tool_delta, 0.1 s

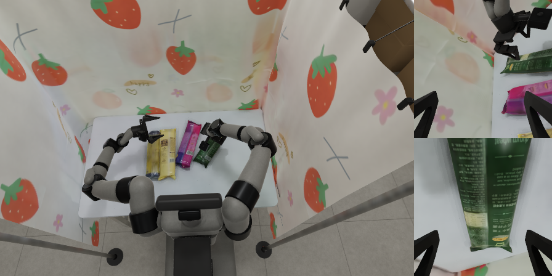R 45 1189 658, 16 96 21, -83 1 56, 89. L -235 1052 639, 96 8 28, 12 76 -64, 90. Camera 1279, 0 88 48, 100 0 0

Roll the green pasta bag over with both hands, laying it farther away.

R498507504498500498500 L498497499502501501499
